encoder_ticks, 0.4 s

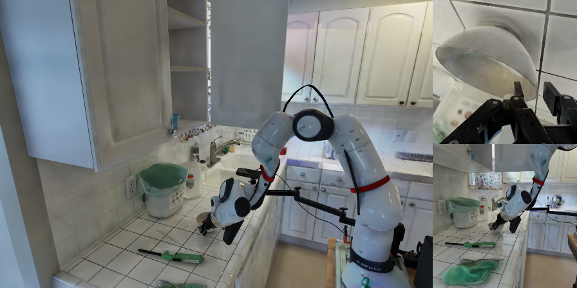R joints -8 31 10 -120 -125 150 115, 658 -25 58, 67 -37 -64, 14 92 -38, 31. Camera 191 859 736, 39 -88 -27, -91 -41 0
1956,2395,2157,682,631,3753,3351,31

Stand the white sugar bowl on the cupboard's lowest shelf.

1953,2417,2156,703,622,3754,3353,0
